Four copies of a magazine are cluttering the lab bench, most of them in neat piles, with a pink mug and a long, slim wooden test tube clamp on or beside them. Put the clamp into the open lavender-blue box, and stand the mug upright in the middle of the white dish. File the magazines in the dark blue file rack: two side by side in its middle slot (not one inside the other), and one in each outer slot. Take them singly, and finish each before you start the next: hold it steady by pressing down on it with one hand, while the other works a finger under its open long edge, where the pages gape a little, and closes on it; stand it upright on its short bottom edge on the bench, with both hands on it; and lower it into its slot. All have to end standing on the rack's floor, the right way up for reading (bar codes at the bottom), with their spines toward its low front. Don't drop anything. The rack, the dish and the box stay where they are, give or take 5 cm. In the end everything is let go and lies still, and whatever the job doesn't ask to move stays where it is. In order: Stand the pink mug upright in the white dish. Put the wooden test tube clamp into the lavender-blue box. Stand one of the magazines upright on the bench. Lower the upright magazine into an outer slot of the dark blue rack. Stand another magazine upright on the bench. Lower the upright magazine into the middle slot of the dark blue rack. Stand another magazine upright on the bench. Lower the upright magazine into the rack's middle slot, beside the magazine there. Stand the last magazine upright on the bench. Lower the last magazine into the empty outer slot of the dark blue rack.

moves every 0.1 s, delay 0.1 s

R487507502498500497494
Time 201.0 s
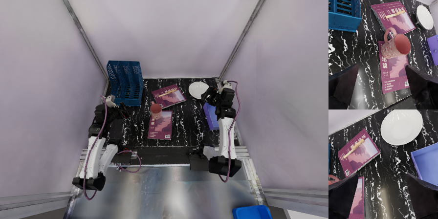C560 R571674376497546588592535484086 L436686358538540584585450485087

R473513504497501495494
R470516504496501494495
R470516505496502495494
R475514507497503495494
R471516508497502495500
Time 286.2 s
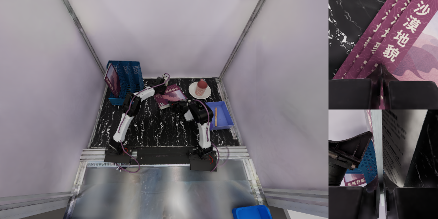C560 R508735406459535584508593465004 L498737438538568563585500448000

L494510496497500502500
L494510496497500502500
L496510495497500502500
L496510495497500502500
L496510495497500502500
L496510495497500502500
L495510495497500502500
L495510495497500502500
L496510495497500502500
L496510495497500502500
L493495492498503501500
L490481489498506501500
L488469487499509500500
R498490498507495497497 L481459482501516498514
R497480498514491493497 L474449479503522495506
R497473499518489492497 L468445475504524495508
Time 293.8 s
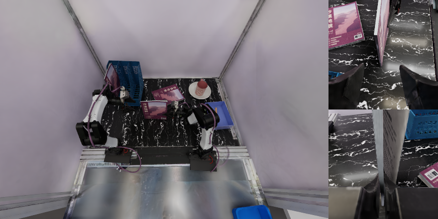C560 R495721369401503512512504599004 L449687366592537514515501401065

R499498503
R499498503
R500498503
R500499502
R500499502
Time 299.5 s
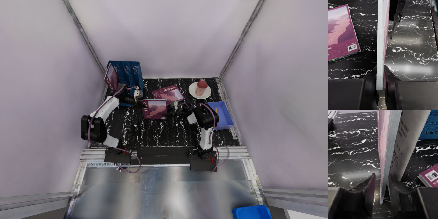C560 R494722369401504510510502599023 L467696371592539506508496400005

R528494492498498500500
R528494491
R530488493 L499486499500500500496
R526487494503497501500 L498471498498499500496
R530490494503498501500 L497458497
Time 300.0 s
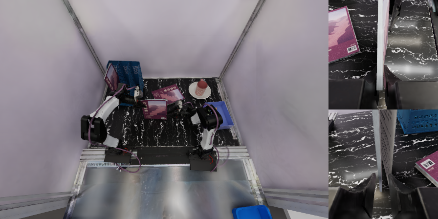C560 R503721369401504513513506599023 L467694371592538505507497400005

R523493495503498500500 L492454500497494501496
R512494494503497500500 L486457500495489501496
R502495493503496500500 L482464502493485501496
R500496493503496500500 L474470507493479502496
R500497494503496500500 L468474512494474502496
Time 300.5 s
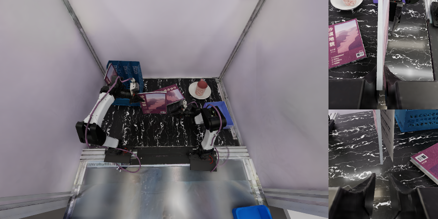C560 R510720369401504515515506599023 L465675371593535512513500401005

R500497494503496500500 L474486512495478503496
R500497495502497500500 L471487516495475504496
R499497496 L468486520497473504496
R500498498 L462482525498468505496
L456478527500465505496
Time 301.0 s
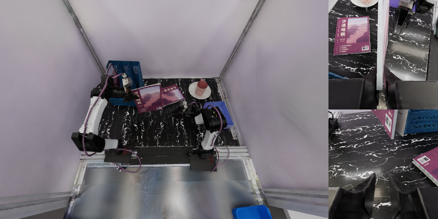C560 R510719368401504512512504599023 L456666371589536530534494406005

L456477527501465504496
L455480528501464504496
L454486529500464503496
L452489530500463504496
L450491531502462503496
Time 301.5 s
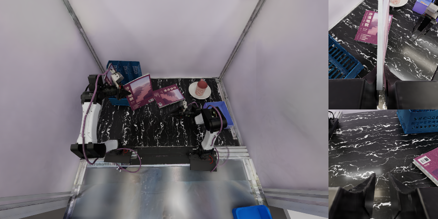C560 R510719368401504511511504599023 L443658374574538556563494422005

L449491531503462504496
L448493531504461504496
L446498531504461503496
L444504531503460503496
L443509530503460502496
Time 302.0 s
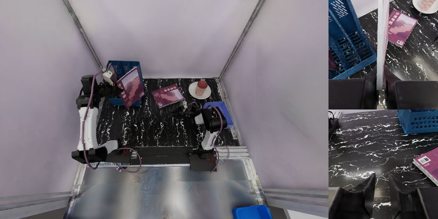C560 R510719368401504511511504599023 L431655378551539577585495447005

L453508528503467503496
L455505526504469503496
L457502525505471503496
L458501524506472503496
L461500522506474503496
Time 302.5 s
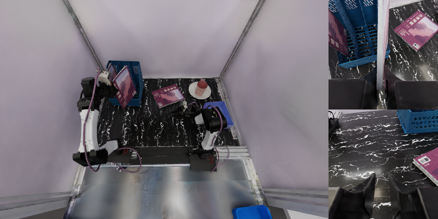C560 R510719368401504511511504599023 L421660381529542586595495470005

L463499521506476503496
L465498520506478503496
L467498519506479503496
L468499518506480503496
L468499518506480503496
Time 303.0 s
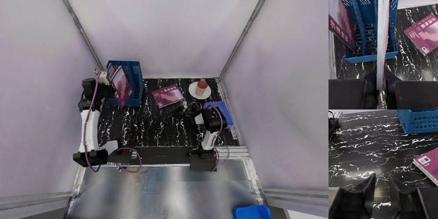C560 R510719368401504511511504599023 L416662382518543588598496483005

L469498517506481503496
L472495517506483503496
L474494516507485503496
L476493516507486503496
L477493516507486503496
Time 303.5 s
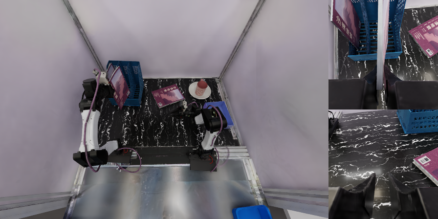C560 R510719368401504511511504599023 L413663383512544589599496488005

L477493515507487503496
L478494515507487503496
L480493514507488503496
L483491512506490503496
L486490510506493503496
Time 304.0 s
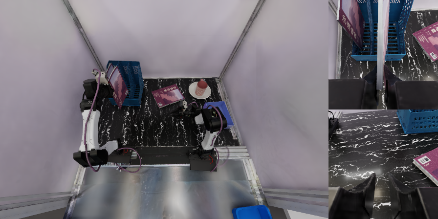C560 R510719368401504511511504599023 L410664384506543590600496495005

L490491508505495502496
L493494506503497502496
L497498503
hold
L502502500
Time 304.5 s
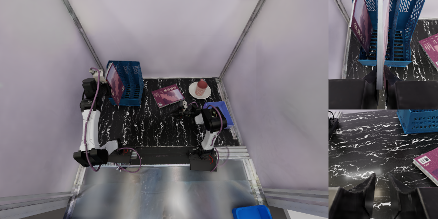C560 R510719368401504511511504599023 L407661387500538592600499501005

L502501499
L502500499
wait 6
L502501514501501500496
L502501529503501500496
L502500538505501501496
L504494546506501501496
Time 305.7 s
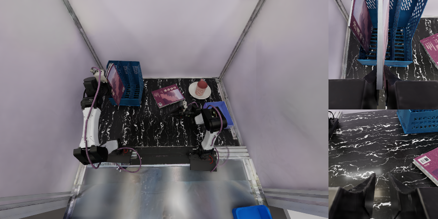C560 R510719368401504511511504599023 L406665390500541591600499501005

L505486548508501501496
L504480543508500501496
L502479545509500500496
L500480545508499500496
L499482546508499499496
